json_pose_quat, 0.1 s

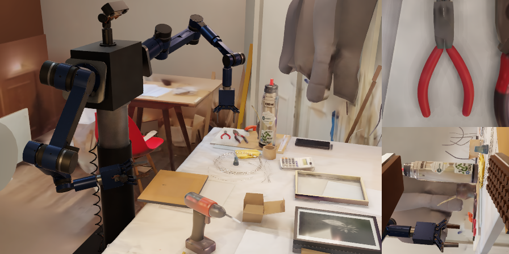R 198 -188 67, 80 59 12, 10 7 -99, 46. L 352 463 71, 0 0 -100, 97 26 0, 75. Camera 935 -1677 852, -32 88 -34, 94 34 0
{"right": {"position": [0.198, -0.188, 0.067], "rotation": [0.668, -0.592, 0.297, -0.340], "gripper": 0.046}, "left": {"position": [0.352, 0.463, 0.071], "rotation": [0.001, -0.608, -0.794, -0.001], "gripper": 0.075}}

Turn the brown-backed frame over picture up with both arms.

{"right": {"position": [0.168, -0.227, 0.042], "rotation": [0.612, -0.583, 0.371, -0.384]}, "left": {"position": [0.353, 0.463, 0.071]}}
